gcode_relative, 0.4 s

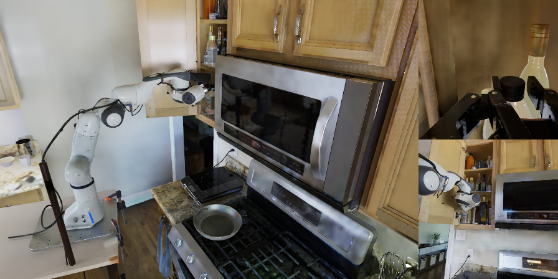R 808 235 699, 64 77 0, 77 -64 0, 37. Camera 237 -1375 1078, 30 86 -41, 94 -33 0

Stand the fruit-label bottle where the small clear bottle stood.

G91 G1 X-0.6 Y0.1 Z0.0 A0.0 B0.0 C0.0 S37.0
